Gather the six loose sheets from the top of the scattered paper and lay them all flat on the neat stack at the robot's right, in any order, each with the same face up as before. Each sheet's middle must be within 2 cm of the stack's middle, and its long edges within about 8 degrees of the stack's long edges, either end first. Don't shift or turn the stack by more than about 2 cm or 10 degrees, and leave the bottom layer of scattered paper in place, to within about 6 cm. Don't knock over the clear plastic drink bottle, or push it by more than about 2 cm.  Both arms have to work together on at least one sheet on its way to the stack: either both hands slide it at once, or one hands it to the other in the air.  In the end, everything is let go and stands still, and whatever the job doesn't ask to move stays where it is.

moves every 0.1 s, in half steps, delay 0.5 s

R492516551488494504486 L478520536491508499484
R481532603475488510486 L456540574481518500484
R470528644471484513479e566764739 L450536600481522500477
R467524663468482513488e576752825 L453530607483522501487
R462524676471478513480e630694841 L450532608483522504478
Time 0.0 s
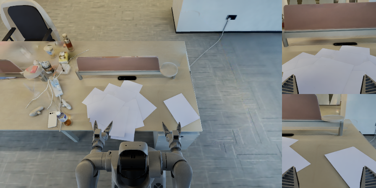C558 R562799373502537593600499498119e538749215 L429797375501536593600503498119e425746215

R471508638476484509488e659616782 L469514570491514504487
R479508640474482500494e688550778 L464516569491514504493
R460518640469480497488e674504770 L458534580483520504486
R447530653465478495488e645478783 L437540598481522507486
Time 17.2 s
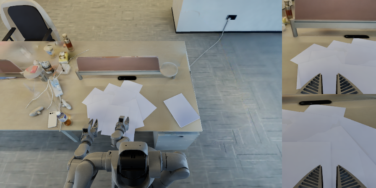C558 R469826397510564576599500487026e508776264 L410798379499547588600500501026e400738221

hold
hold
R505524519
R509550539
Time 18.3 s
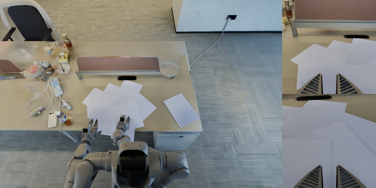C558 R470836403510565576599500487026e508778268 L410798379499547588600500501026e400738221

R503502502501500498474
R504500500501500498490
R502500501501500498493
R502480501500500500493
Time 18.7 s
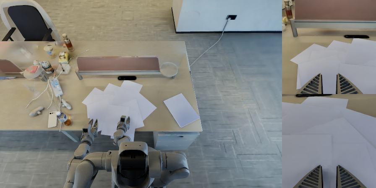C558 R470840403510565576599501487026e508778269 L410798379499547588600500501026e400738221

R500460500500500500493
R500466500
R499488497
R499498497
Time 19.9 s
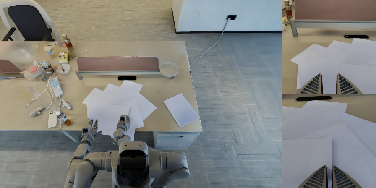C558 R470835404510564576599500487008e507777269 L410798379499547588600500501026e400738221

R579464547502490501493
R577460547502488501493
R585464545502488501493
R590466544502486501493
R602472540501486498493
R609476537501484498493
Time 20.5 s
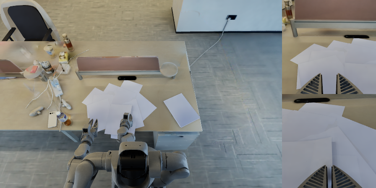C558 R478832407508565576599500490008e510780270 L410798379499547588600500501026e400738221

R618484533503482499493
R624488527503482499493
R629492523501482498493
R629494523501482498493
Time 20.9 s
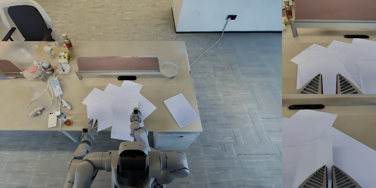C558 R496826415501565576600501498008e519786276 L410798379499547588600500501026e400738221

R634494527502482497493
R631496524502482497493
R633498524502482497493
R635502522501482498493
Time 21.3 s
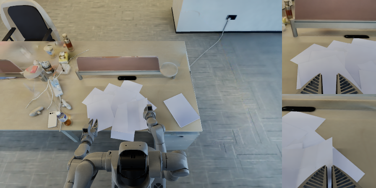C558 R523824421490565576599502511008e540793285 L410798379499547588600500501026e400738221

R636504520499482497493
R637504519499482497493
R637502519499482497493e612430501
R638504520501482498493
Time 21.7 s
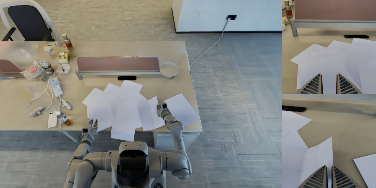C558 R549823426482564575597501523008e568792289 L410798379499547588600500501026e400738221

R635506525501486498493
R634510527501488498493
R614516536501492498493
R606520542
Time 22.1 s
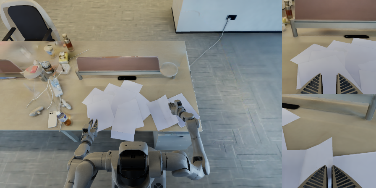C558 R571824430474564572594501534008e590783290 L410798379499547588600500501026e400738221

R591524547
R585524548
R564512542
R545502537
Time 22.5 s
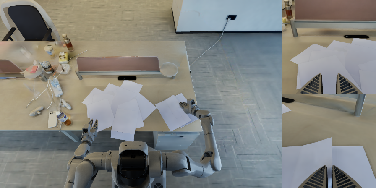C558 R598829434466565568590501544008e602773296 L410798379499547588600500501026e400738221

R521494523
R508488514
R499490506502498501520
R500492504502498501520
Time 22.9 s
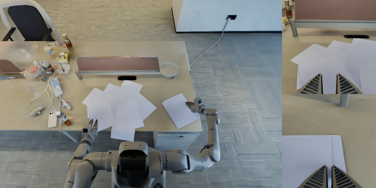C558 R613837439467566568590501544008e602771306 L410798379499547588600500501026e400738221

R500494504502498501517
R501494503
R501496503
hold
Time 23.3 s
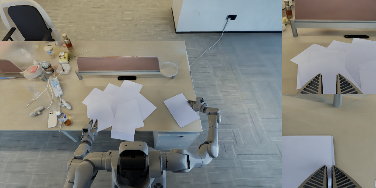C558 R617838442467565569590500543009e601770311 L410798379499547588600500501026e400738221

hold
hold
hold
hold
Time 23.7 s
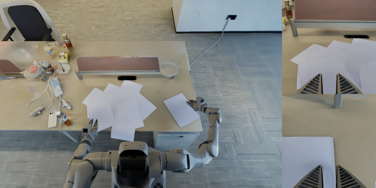C558 R617837443466564569590500544026e601770312 L410798379499547588600500501026e400738221

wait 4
R494470499
R490440496500502500500
R450444478498510499500
R408470459497514498500
R370502436494514499500
R364510435493516500500
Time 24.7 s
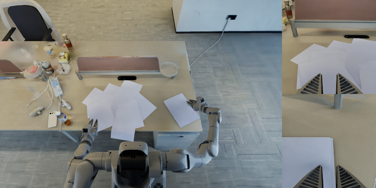C558 R616836443466564569590500544026e601770311 L410798379499547588600500501026e400738221

R359508436492516502500
R362498443494516501500
R364494446496516502500
R366492447498516503500
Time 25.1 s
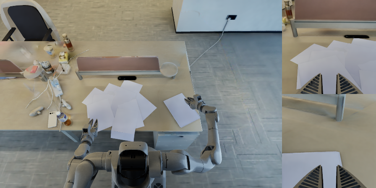C558 R606823441472563572593498537026e603771301 L410798379499547588600500501026e400738221

R361494447498516503500
R362492450498518503500
R365492452498518503500
R368496451499518502500
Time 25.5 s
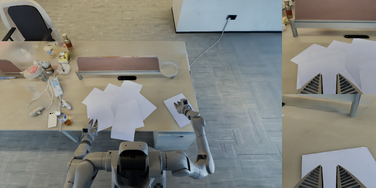C558 R580823430482566573597499526026e591782291 L410798379499547588600500501026e400738221

R361498447498520499500
R362502445498518503500
R374506448498518503500
R381510450498520503500
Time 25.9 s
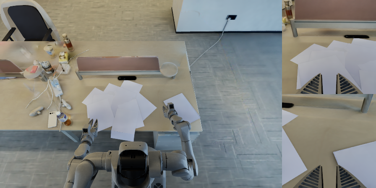C558 R552823420491567574599500513026e566793287 L410798379499547588600500501026e400738221

R381514450496520502500e376462430
R379518449496520502500
R372520444495518504500
R377522445495518504500
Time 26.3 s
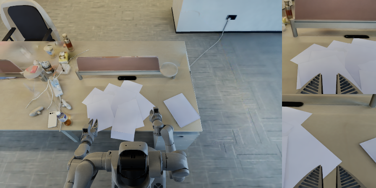C558 R528823411499567574600499502026e546794282 L410798379499547588600500501026e400738221

R426516464495512504500
R477512484496506502500e470476484
R505504496
R499506494
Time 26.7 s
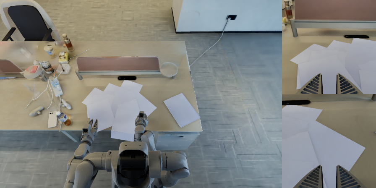C558 R500825401510568573599499488026e523786269 L410798379499547588600500501026e400738221

R500504496
R500504496
R500504496
hold
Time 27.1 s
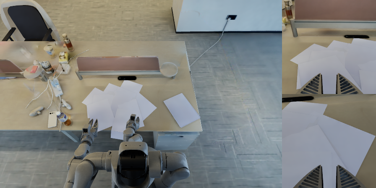C558 R491826397513569572598500482026e513780263 L410798379499547588600500501026e400738221

hold
hold
hold
R506524520
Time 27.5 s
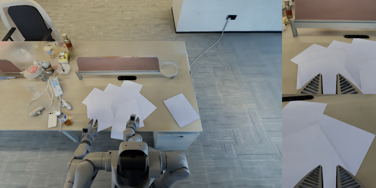C558 R491827397513569571598500482026e513780263 L410798379499547588600500501026e400738221

R511550540
R510556541
R504548531e493500515
R503538518e491494504
R501532503
R501518498
